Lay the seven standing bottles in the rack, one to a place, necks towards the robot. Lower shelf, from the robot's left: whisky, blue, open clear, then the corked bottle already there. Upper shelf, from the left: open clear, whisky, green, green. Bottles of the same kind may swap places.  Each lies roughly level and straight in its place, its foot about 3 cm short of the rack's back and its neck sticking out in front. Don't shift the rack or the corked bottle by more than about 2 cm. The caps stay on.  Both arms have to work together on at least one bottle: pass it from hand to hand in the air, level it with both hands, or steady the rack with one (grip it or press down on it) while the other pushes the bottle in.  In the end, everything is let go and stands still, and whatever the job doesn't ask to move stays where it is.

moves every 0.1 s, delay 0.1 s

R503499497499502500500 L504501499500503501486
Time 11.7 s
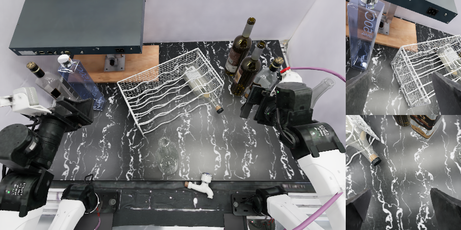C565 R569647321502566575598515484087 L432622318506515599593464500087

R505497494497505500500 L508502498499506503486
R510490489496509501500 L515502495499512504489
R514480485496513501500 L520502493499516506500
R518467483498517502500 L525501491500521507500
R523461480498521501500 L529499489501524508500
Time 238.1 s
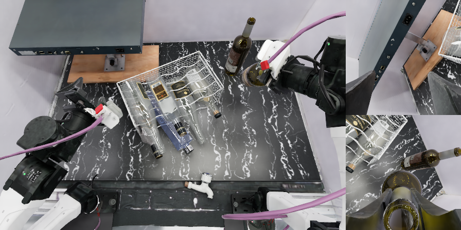C565 R559609332445549568539443572029 L447618322531510595548584476077

R476437496550480492490
R474437491552479492490
R472434490554479492490
R477429497550483495490
R482426503544487497490
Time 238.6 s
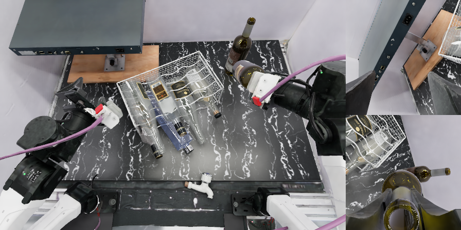C565 R554613327437539567523427565029 L447618322531510595548584476077

R488424507538491499490
R491427509535493499490
R486434501539489497490
R481440497543486496490
R478445493545484495490
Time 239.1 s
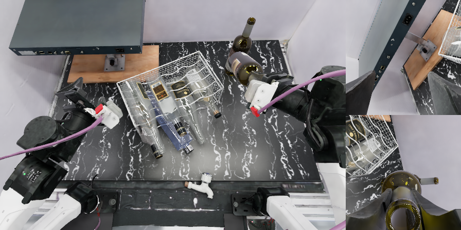C565 R551611326433533567517419556029 L447618322531510595548584476077

R478450491544485496490
R479450493543486496490
R481450495543487497490
R482450495542487497490
R482450494542488497490
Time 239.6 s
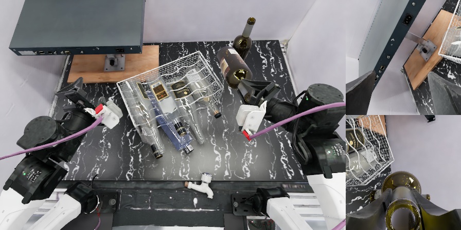C565 R545616323425525561505410544029 L447618322531510595548584476077

R482450493542488498490
R482452492542488498490
R482453492542488498490
R483454492541488499490
R483454491541488499490
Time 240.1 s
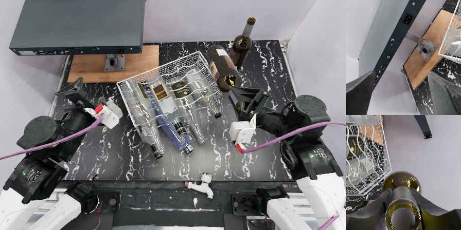C565 R539623321418520554496405530029 L447618322531510595548584476077

R483455490541488499490
R483456490542489500490
R483458489542489500490
R483459489541489500490
R484459489540489501490
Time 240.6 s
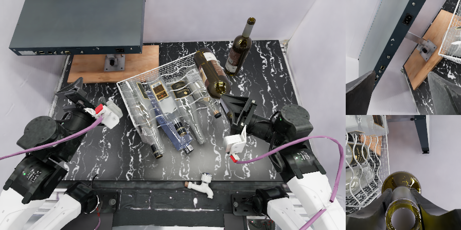C565 R534631318413518547490402518029 L447618322531510595548584476077

R485458490540490501490
R486459491539490502490
R486461493538491502490
R487462494536491502490
R487464495535492503490
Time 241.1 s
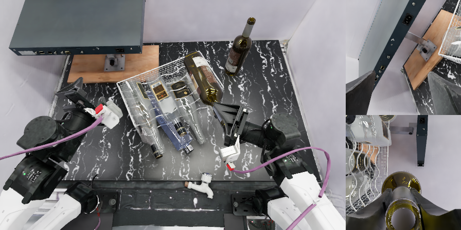C565 R530637316410515540486401506029 L447618322531510595548584476077

R488463495534493503490
R489463496533493504490
R490461497533494504490
R491460497533494504490
R491460497532494504490
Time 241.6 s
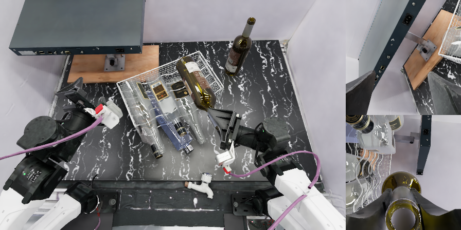C565 R527644314408515535483401498029 L447618322531510595548584476077

R491460497531494504490
R491460498530495505490
R492461499529495505490
R493462500528496505490
R494461501527496505490
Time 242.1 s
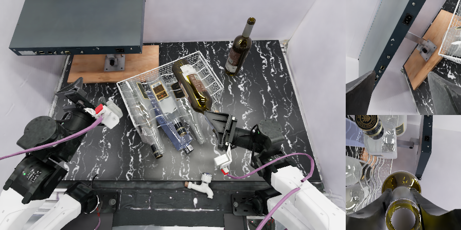C565 R525647314407515532482402494029 L447618322531510595548584476077

R494462501525497505490
R494464501523497505490
R494467501521497505490
R495469502519497505490
R496469502518498505490
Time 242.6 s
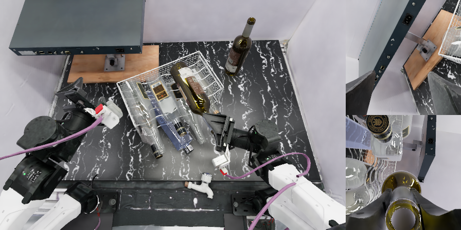C565 R525652314406516531481402495029 L447618322531510595548584476077

R496467502518498505490
R496465502518498505490
R496466503517498505490
R496468503516498505490
R496470503515498505490
R496472502514498505490
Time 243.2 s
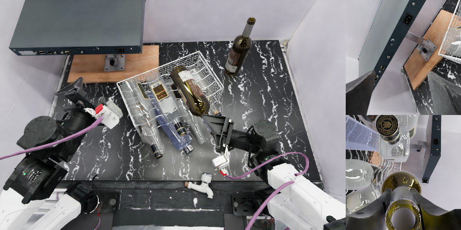C565 R525654314406518530480402497029 L447618322531510595548584476077

R496473503513498504490
R496473503512499504490
R496473503512499504490
R496472504513499505490
R497471504514499505490
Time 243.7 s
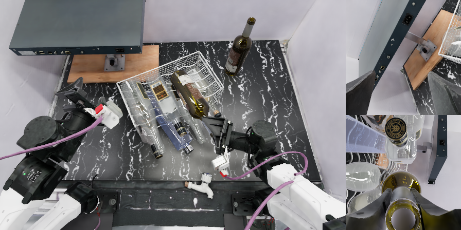C565 R525657313407520529480402502029 L447618322531510595548584476077

R497469505515499505490
R497469506515499505490
R497469506515499505490
R497469506515499505490
R497469506515499505490
R497469506515499505490
R497469506515499505490
R497469505515499505490
R498469505514499505490
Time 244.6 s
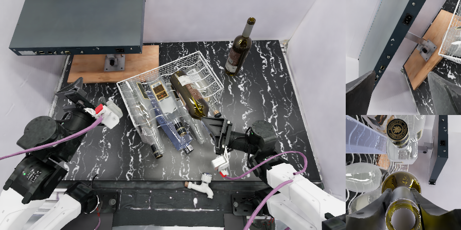C565 R524657313406520529480402502029 L447618322531510595548584476077

R498469504514499505490
R498472504513499504490
R498475503511499503490
R498479503509499503490
R499485502507500502490
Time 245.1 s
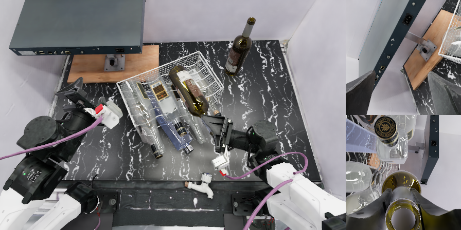C565 R524652314406515529483402494029 L447618322531510595548584476077

R500491501505500501490
R500497500
hold
R501502500
R501502501
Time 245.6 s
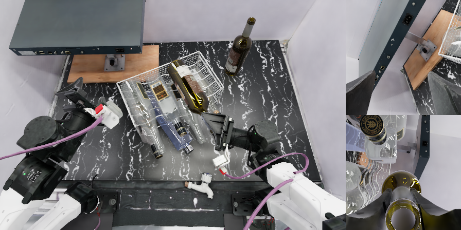C565 R523649314405512529484402489029 L447618322531510595548584476077

R501502501
hold
R501502500
R501502501
R501502501
R501503501
R501503501
R501503500
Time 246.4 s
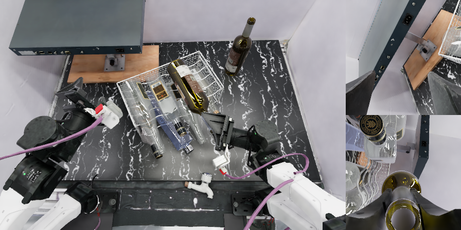C565 R523649314405512529484402488029 L447618322531510595548584476077

R500502500
hold
hold
hold
hold
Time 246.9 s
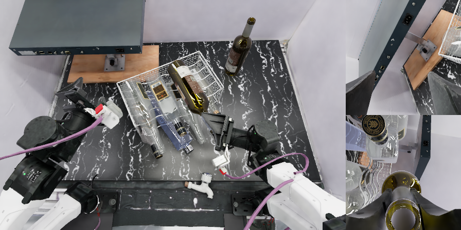C565 R524649314405513529483402490029 L447618322531510595548584476077

hold
R500500502501500501490
R499501504503501501490
R497508508
R495515511
R495522512
R495523509500500500490
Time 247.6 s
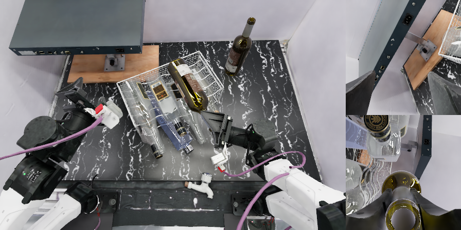C565 R523653317406513531483402490029 L447618322531510595548584476077

R496518505
R496514501503499501490
R496512499504498502490
R497514498503498501490
R498515496501499501490
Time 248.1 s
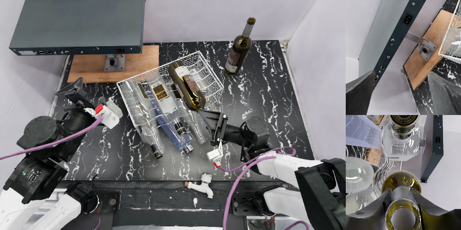C565 R522659321406514532483402491029 L447618322531510595548584476077

R498515494500499500490
R499517492496499500490
R500519491493499499490
R500519490492499499490
R501519490492499499490
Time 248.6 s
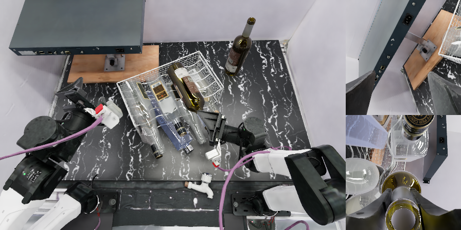C565 R522662322406514531483402491029 L447618322531510595548584476077

R501520490492499499490
R501519490492499499490
R501519490492499499490
R500514491495499499490
R500509491499498500490
R499507492
R499505493500498500490
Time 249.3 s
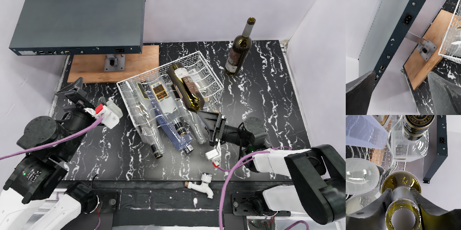C565 R522662322406514531483402491029 L447618322531510595548584476077

R499505493500499500540
R499505493500499500540
R499505493500499500538
R500518492491499499505
R500524492487499498500
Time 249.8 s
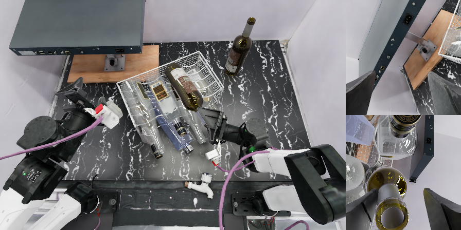C565 R521656322406508532484404478068 L447618322531510595548584476077

R500527492485499498500
R501526493486499498500
R501525494486500498500
R501520497489500498500
R501515498492500499500
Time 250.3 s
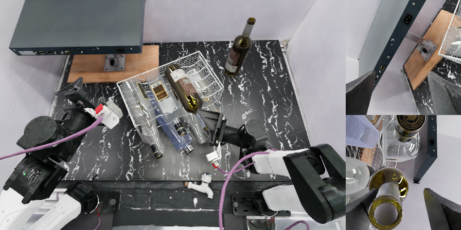C565 R521659320406510531484403483068 L447618322531510595548584476077

R501514499493500498500
R501511499494500499500
R500505499497500499500
R500501500
hold
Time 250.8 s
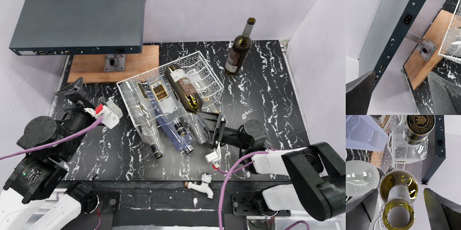C565 R521663320406513531483402490068 L447618322531510595548584476077

hold
R500498500
R500497500
R500497500
R500497500
R500498500
R500497500
R500498500
R504499496501498500500
R508499492501496500500
R518499487500495500500
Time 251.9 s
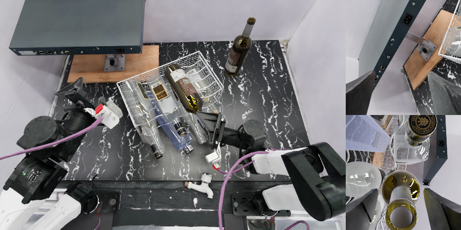C565 R521663319405513529483402490068 L447618322531510595548584476077

R527499485500496499500
R536499484498497500500
R540500482496497500500
R528505485495497500500
R525503493488501502500
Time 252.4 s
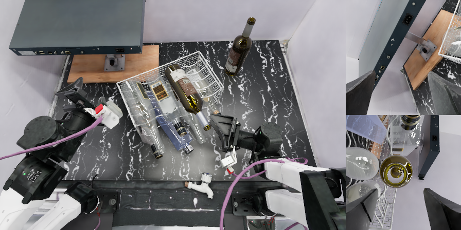C565 R534659316405512530484402487068 L447618322531510595548584476077

R525502501481505504500
R529496515476511506500
R531490526474516507500
R525487532472517508500
R524488535470519509500
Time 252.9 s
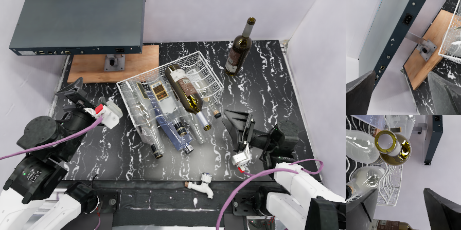C565 R543656318408512537488401502068 L447618322531510595548584476077

R525489536470520510500
R526488537471522510500
R526489537472522510500
R524490536472522511500
R524490535473522511500
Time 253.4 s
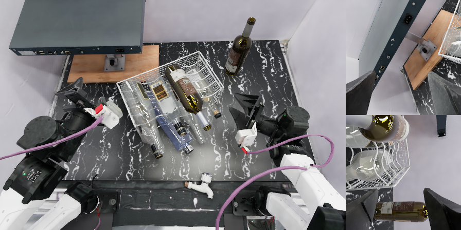C565 R551648331416515552503405531068 L447618322531510595548584476077

R524493535472523511500
R524494534472523512500
R523494533473523512500
R522495532474523512500
R521495531474523512500
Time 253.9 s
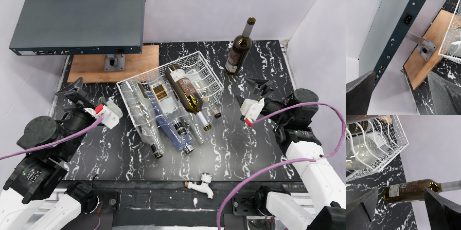C565 R558642342427520566524417551068 L447618322531510595548584476077

R519494530475522513500
R518493529476522513500
R517494527476522513500
R517494526477523513500
R516494525477523513500
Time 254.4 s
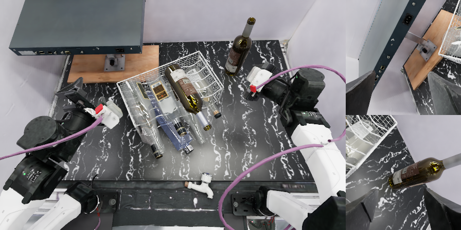C565 R563638351439527574545434561068 L447618322531510595548584476077

R516495525478523513500
R516495524478523513500
R516495523478523512500
R515495522479523512500
R514495521479523512500
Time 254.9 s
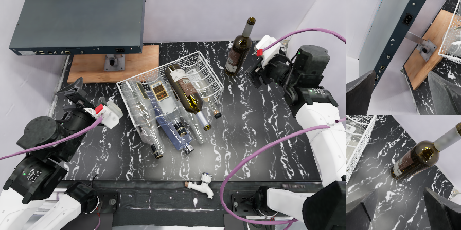C565 R568634360452537580567456560068 L447618322531510595548584476077

R514497520479524513500
R513498520479524513500
R513499520480524513500
R512500519480524512500
R511501521481524512500
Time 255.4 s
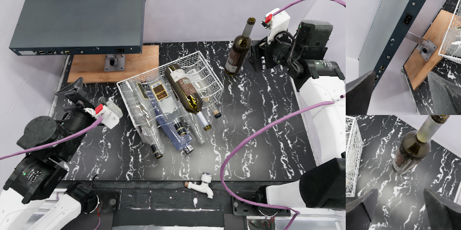C565 R572630368466548581585479549068 L447618322531510595548584476077

R509501522482524511500
R507503522485521509500
R505505519487517507500
R504506515490513505500
R504505513493511504500
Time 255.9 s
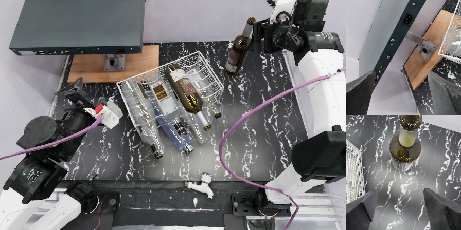C565 R574630377477559578595498530068 L447618322531510595548584476077

R503503509495508502500
R501501509498505501500
R500499510499503500500
R499498512
R499498514
